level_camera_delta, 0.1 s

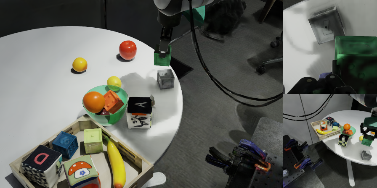R 77 641 947, -9 99 6, -18 4 -98, 50. Camera 830, 0 66 75, 100 0 0

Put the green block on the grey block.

R510513535496482503461
